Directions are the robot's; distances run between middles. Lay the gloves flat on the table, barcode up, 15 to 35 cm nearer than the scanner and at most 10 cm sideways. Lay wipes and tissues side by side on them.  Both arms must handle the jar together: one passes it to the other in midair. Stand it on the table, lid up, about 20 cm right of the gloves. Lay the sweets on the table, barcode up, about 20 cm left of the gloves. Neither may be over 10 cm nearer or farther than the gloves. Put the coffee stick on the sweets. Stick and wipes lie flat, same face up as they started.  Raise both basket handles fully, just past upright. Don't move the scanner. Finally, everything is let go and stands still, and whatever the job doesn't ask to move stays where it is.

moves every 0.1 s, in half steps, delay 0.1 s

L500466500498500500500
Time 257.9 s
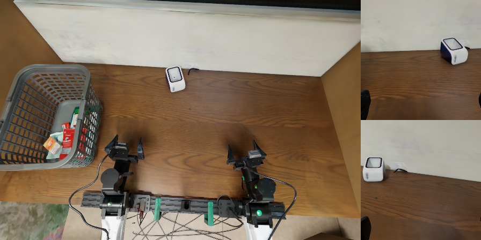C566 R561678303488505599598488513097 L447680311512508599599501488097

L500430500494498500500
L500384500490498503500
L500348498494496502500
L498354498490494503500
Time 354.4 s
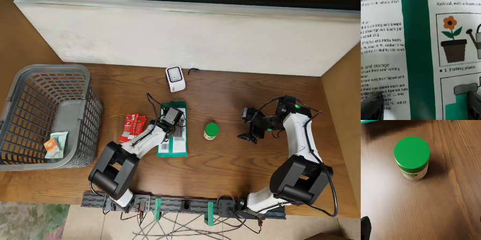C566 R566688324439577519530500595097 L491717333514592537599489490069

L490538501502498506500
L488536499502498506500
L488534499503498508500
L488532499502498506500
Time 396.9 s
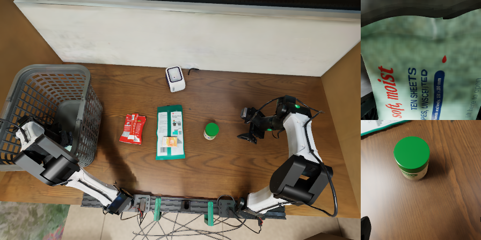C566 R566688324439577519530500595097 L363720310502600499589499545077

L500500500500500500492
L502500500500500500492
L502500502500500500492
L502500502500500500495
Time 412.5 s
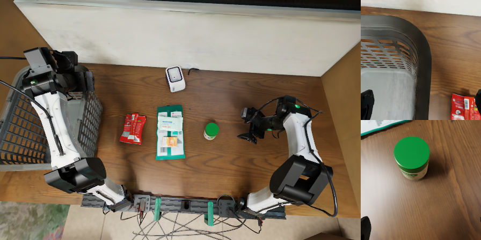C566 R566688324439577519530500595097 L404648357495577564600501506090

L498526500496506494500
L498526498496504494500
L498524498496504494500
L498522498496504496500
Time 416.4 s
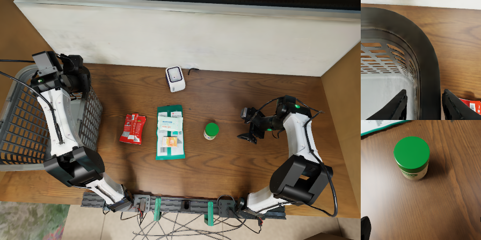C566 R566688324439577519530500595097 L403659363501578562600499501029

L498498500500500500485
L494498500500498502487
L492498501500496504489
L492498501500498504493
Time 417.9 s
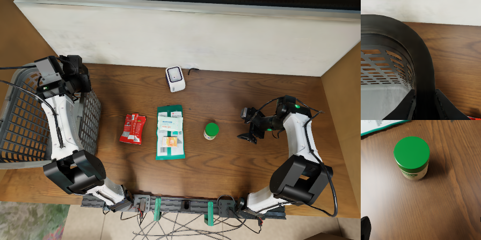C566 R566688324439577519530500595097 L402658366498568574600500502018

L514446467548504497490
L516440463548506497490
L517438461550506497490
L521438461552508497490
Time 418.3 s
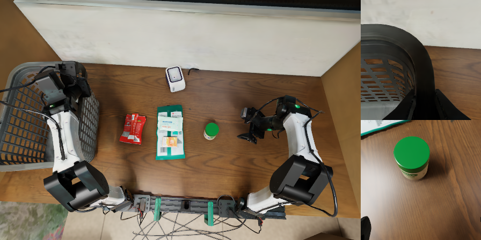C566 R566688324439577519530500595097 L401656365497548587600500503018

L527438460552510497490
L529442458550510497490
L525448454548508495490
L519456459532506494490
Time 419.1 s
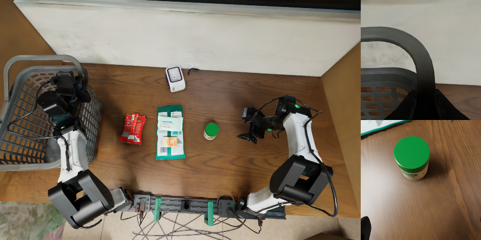C566 R566688324439577519530500595097 L402648361500515599600500500017

L512472475508500497490
L509476479508500497490
L505482488506500498490
L502488494
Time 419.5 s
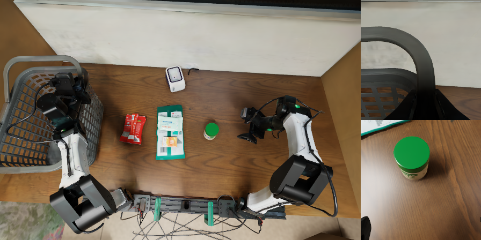C566 R566688324439577519530500595097 L403646359500513599600498500017

L504494498
L504496500
L502496500
hold
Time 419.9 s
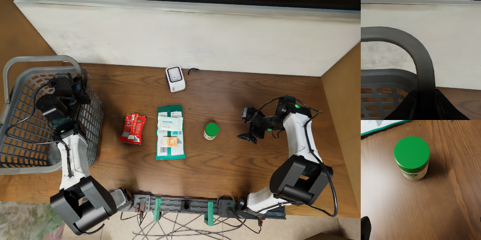C566 R566688324439577519530500595097 L403645358500512599600497500017

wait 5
L502498500500500502540
L502498500500502502540
L500508502498500500540
L497532510492500497526
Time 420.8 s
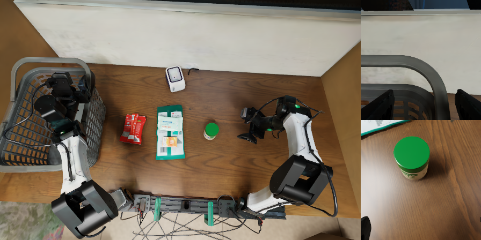C566 R566688324439577519530500595097 L404640357500507600600500500060

L495536512490500495516
L495534510492500495500
L495528508492500497500
L496518506
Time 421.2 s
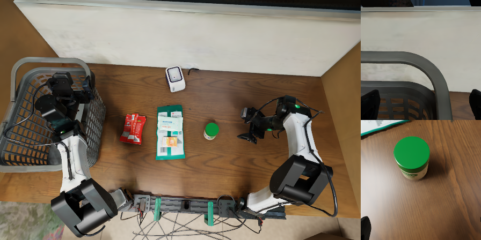C566 R566688324439577519530500595097 L404643358500509600600499500080

L498508502
L495502510492486503500
L491496519486472505500
L483482523485460511500
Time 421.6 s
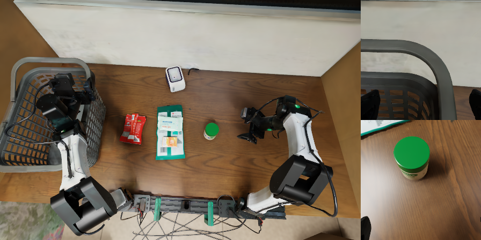C566 R566688324439577519530500595097 L403647358498516599600498502080

L476472524487452515500
L465474520485448515500
L459482517483444515500
L453482513483444515500
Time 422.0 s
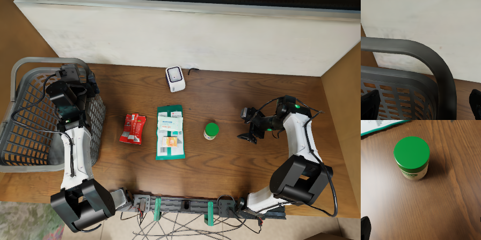C566 R566688324439577519530500595097 L403646363479526594598504521080

L451480511483444515500
L448478507483444515500
L446476504485444515500
L443472494487440515500
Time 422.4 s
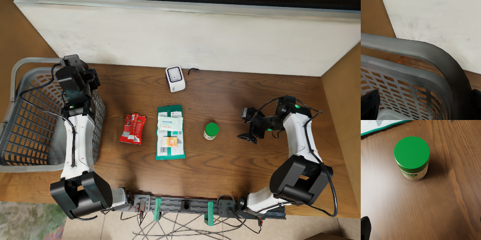C566 R566688324439577519530500595097 L399646366457536583590514540080

L443468488489440515500
L448454467505440510500
L455442449523440509500
L459434425532442506500
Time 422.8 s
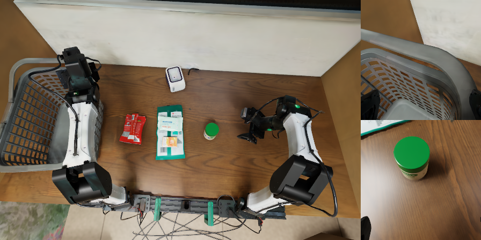C566 R566688324439577519530500595097 L396644367439539569579523557080

L464426408538442505500
L481432395540448505500
L493440390542452503500
L499462396538462503500
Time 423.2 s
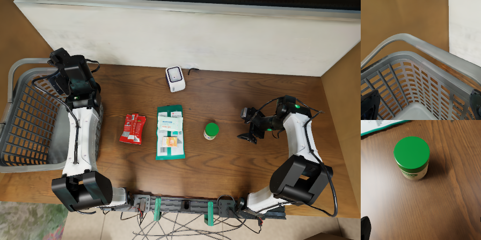C566 R566688324439577519530500595097 L391635358423527558563515576080

L498478408532470502500
L499488420526478502500
L502494446518486501500
L503498454514490501500
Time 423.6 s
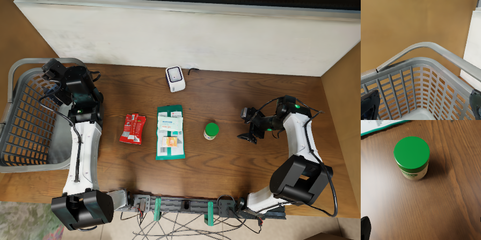C566 R566688324439577519530500595097 L390630344414515549550502587080

L503500458512494501500
L503502458512496501500
L503500462510496501500
L502500466508496499500
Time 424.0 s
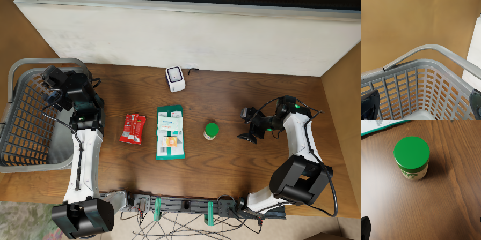C566 R566688324439577519530500595097 L391630340413512548548497588080

L502502466508496499500
L500502466510496499500
L500502466510496501500
L500502472508496499500
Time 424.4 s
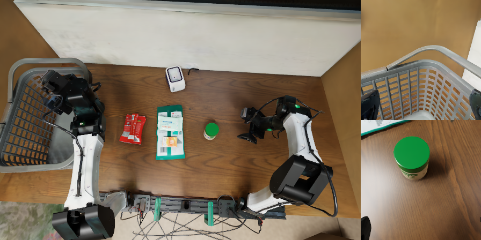C566 R566688324439577519530500595097 L391629337413510548548495588080

L501504478
L501502482
L499504484
L499504484
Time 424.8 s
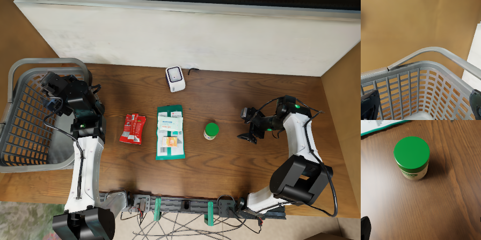C566 R566688324439577519530500595097 L391629336413509548548494588080

L499502486
L499502492
L500502496
hold
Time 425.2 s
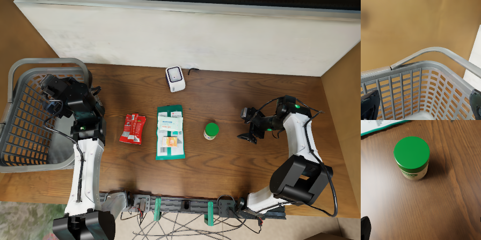C566 R566688324439577519530500595097 L391629334412508547547492588080

hold
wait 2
L519510521484504507500
L539518542469508514500
L554528559455510519500
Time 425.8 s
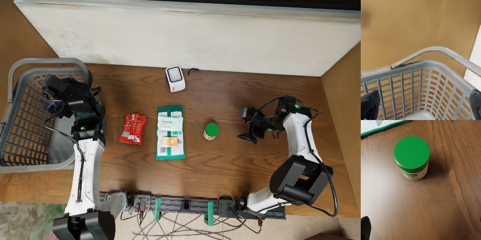C566 R566688324439577519530500595097 L392630335412509547547494588080

L557532568447510524500
L555524571448508526500
L553512569452508525500
L535498550465504520500
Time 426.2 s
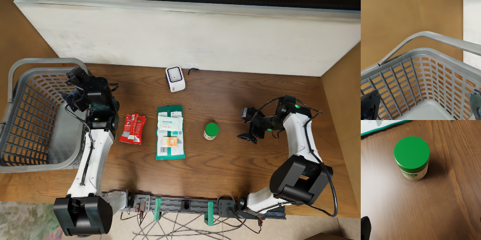C566 R566688324439577519530500595097 L402637345415513551552522582080

L527502546465506520500
L525502548463506520500
L523500545469506516500
L517506547467508516500
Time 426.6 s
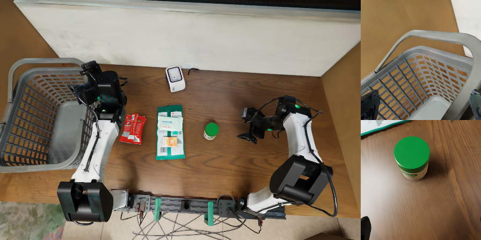C566 R566688324439577519530500595097 L407640351415515551552542574080

L511502543469508516500
L511502545471508516500
L509504542473508516500
L509502540477508514500
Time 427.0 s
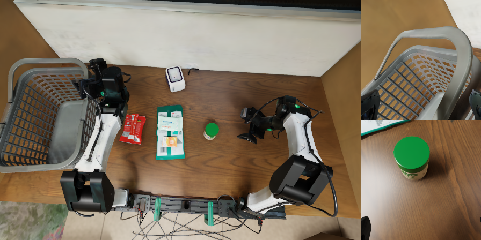C566 R566688324439577519530500595097 L408643355416517551551555566080

L506500538481508511500
L506496536485508509500
L506498536486508507500
L506498536486508507500
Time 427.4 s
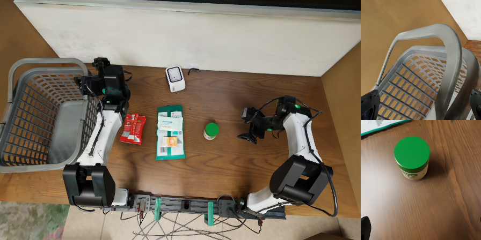C566 R566688324439577519530500595097 L408645358415518550549565558080

L504500536488506505500
L504498530490506505500
L504494526496506502500
L505492522
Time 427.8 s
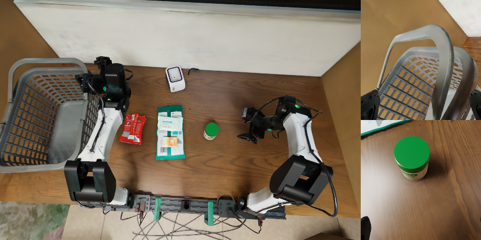C566 R566688324439577519530500595097 L408646360416519550548570553080

L505492522
L505492522
L503492522
L503494518
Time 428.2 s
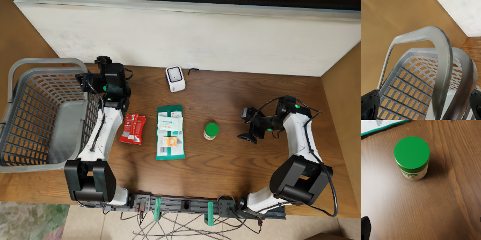C566 R566688324439577519530500595097 L408646361416519551548570553080

L503496512
L503496508
L500498504
hold
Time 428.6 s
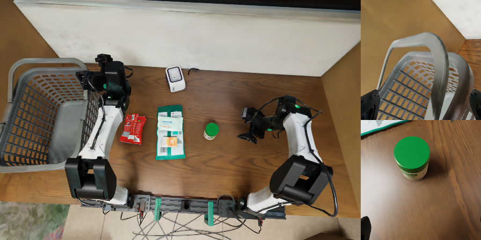C566 R566688324439577519530500595097 L408645362417519552548570552080

hold
hold
L485502509
L469502518
L458504525
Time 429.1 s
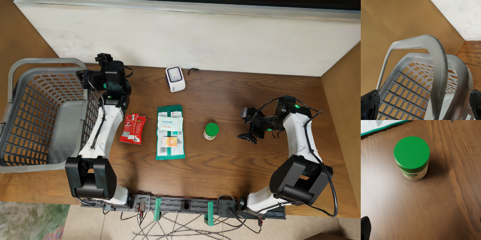C566 R566688324439577519530500595097 L408645364417518552549570552080

L450506525
L452506525
L454504527
L465488512500502498500
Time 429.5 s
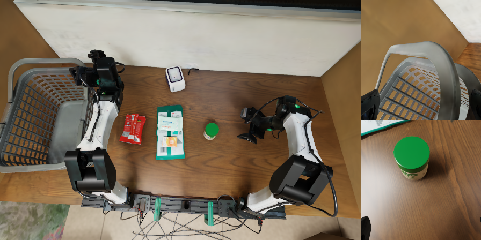C566 R566688324439577519530500595097 L400646368416519552548570553080

L476474500504500498500
L485456479519496491500
L488446463531490486500
L488436443545486481500
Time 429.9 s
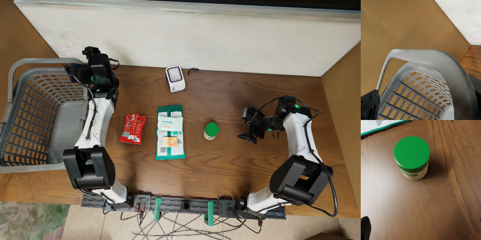C566 R566688324439577519530500595097 L397644369417519552549568554080

L489416429557482478500
L490418414561480478500
L490432404561478476500
L491452394559476476500
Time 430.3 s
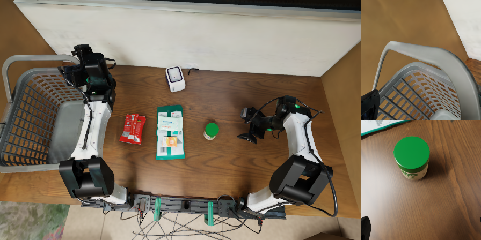C566 R566688324439577519530500595097 L397635363416516552553548570080

L491468390557476476500
L491486394551478479500
L492496402545480481500
L492506414537482484500
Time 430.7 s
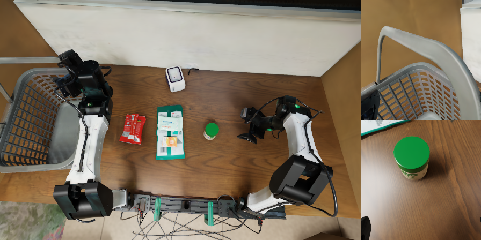C566 R566688324439577519530500595097 L397628350414511551552520583080

L492510438523484490500
L490514445518486493500
L491516449514488493500
L492516444512488493500
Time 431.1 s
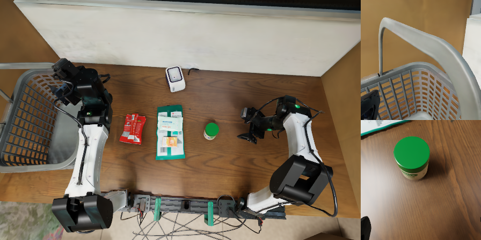C566 R566688324439577519530500595097 L397627345414509550550506586080

L493518448510488493500
L491518452510490495500
L491520452510490495500
L491520454508490495500
